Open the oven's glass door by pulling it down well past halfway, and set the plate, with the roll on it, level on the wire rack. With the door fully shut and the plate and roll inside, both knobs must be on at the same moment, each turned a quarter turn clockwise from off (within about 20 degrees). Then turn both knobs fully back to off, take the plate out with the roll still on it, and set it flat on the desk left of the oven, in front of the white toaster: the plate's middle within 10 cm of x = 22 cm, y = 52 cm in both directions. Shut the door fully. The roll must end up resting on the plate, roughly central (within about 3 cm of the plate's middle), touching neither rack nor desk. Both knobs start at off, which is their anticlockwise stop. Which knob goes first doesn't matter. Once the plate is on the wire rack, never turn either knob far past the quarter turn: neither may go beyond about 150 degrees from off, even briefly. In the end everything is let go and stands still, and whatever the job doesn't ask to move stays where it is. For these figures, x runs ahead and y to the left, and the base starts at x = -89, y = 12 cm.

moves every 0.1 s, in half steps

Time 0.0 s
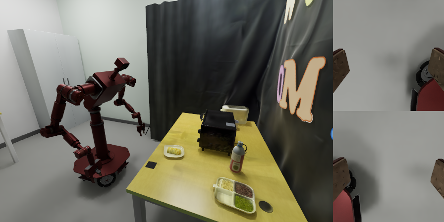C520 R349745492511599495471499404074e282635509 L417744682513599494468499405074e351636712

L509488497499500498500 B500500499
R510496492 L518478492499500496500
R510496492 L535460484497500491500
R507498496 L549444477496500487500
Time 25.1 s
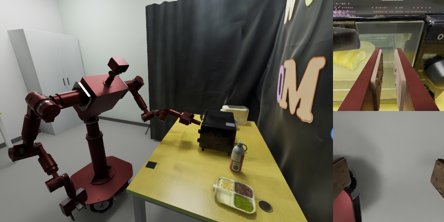C520 R353745417510599494455499411074e290635446 L563619501591525466465500406007e463631582

L456522498492498502504
L443532494484498504506
L442552481461500512519e449530518
L447566469441500518518e444530518
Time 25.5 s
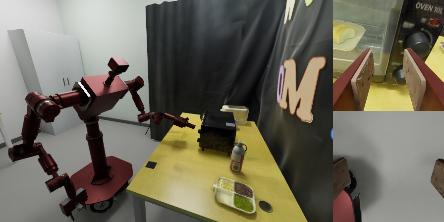C520 R353745417510599494455499411074e290635446 L551627498589523461467475409028e453636584

L457572466436500520523
L461572464433498520519
L469552471452500512509
L481534481472500508505e494504510
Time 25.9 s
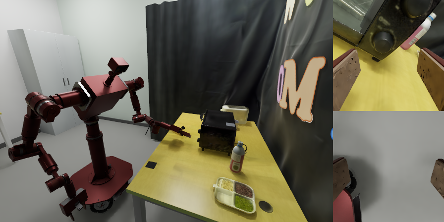C520 R353745417510599494455499411074e290635446 L543641491587516454474435428053e442640585

L494514492487500505500e510500510
hold
hold
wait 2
L512504496
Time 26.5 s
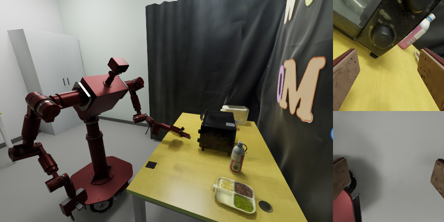C520 R353745417510599494455499411074e290635446 L543642491587516453474433431053e444640586

L525508491
L547512486502500499496
L564514480
L559506480499500498489e562470485
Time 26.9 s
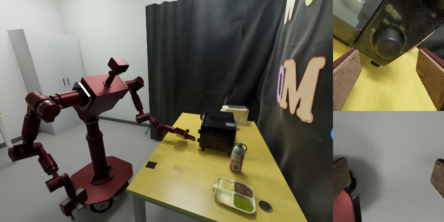C520 R353745417510599494455499411074e290635446 L554645487587516453474433431047e451636582

L550500483499500498494e555470489
L531498490502500499489
L513498495502500499494
L505498497500500500489
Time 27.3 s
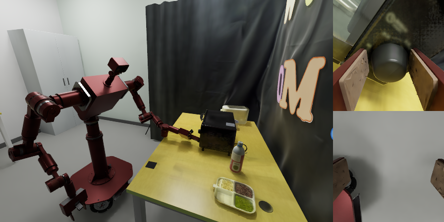C520 R353745417510599494455499411074e290635446 L560645486587515453474433430035e458632581

L502498499500500500494
L500500500500500500489
L500500500500500500494
L500502500519500492494
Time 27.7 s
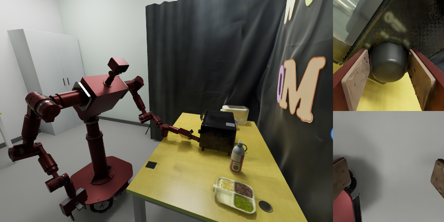C520 R353745417510599494455499411074e290635446 L560645485587515453473436428034e458632580

L500502500540500486494
L500500500567500476504
L500500500590500468500
L500500500595500466500
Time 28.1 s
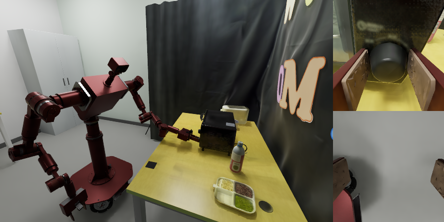C520 R353745417510599494455499411074e290635446 L560644485591520463464492407034e459629575

L499498498593500466500e519472467
L500500500593498466500e520468465
L503498501594500464500
L502498499571500471500
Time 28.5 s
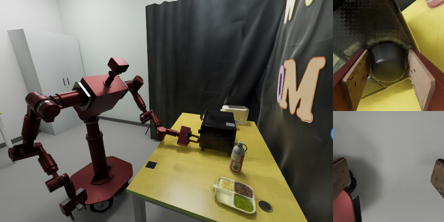C520 R353745417510599494455499411074e290635446 L559644484596516477472563427034e462624567

L500498500547498482500
L500500500525500491500
hold
hold
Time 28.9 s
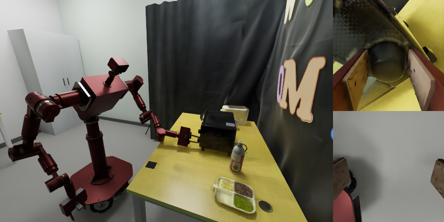C520 R353745417510599494455499411074e289635446 L559644484597513480477575438033e462622565

hold
L498500501
hold
L486496508500500500519
L473492510499502498519
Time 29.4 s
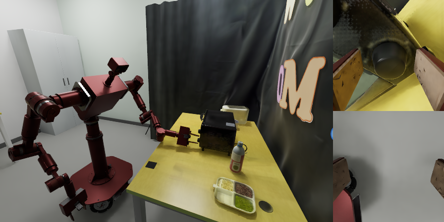C520 R353745417510599494455499411074e289635446 L557644485597513479476575438050e462624567

L472466511494508494505
L474444511492514489500
L495434507491516487500e533508562
L513428500492518486500e545492551
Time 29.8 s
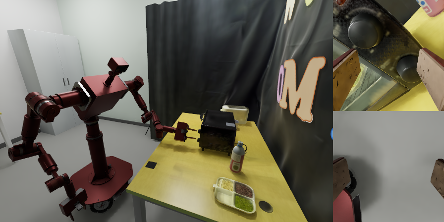C520 R353745417510599494455499411074e289635446 L554632487595504469476573436052e465627577

L528454497497512490494
L532478492498504496494
L520490491499502498489
L511496494499500498489
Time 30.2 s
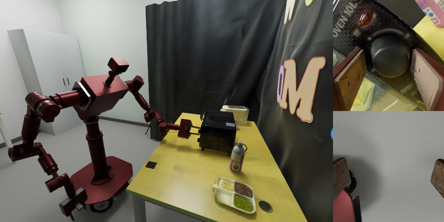C520 R353745417510599494455499411074e289635446 L560627486594500465476573436039e470625580

L504498498500500500489
L500498500500500500489
L500500500500500500489
L497498499500500500494
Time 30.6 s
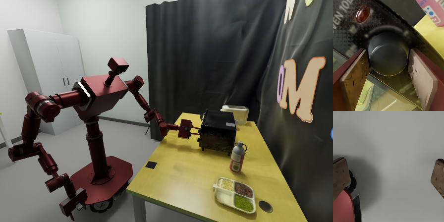C520 R353745417510599494455499411074e289635446 L560628486594500465476573436035e470624579

L497498499519500492494
L497498499539500484494
L497498499568500475504
L499498498591500467500
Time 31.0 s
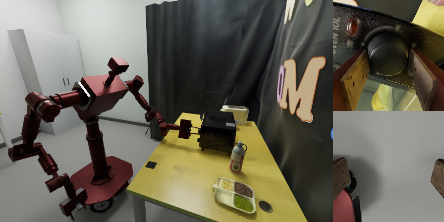C520 R353745417510599494455499411074e290635446 L560627486594500466490596473035e471623580

L499500498592500465500
L500500500594500464500
L500500500595500466500
L499500498593500467500
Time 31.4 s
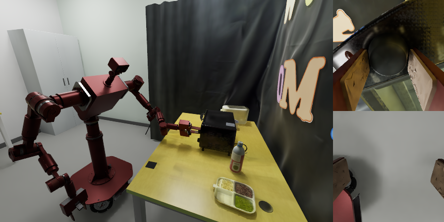C520 R354745417510599494455499411074e290635445 L560626486594499466515592537035e474621581

L499500498570500474500
L499500498548500484500
L499502498525500491500
hold
